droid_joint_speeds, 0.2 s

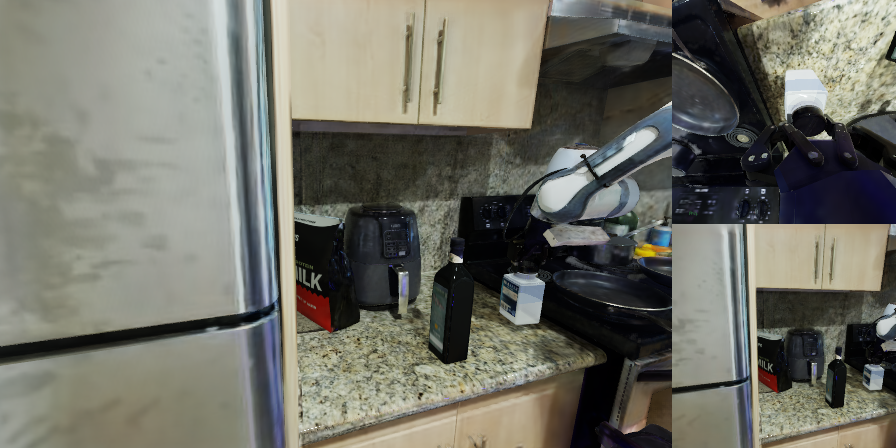R joints -2 -20 -19 -151 -11 151 3, 452 -166 140, 29 -10 -95, 29 96 -1, 56. Camera -61 614 439, 91 -36 -22, -37 -93 0

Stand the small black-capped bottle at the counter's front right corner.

[-0.21, -0.24, -0.08, -0.19, -0.12, -0.04, -0.02, 0.82]
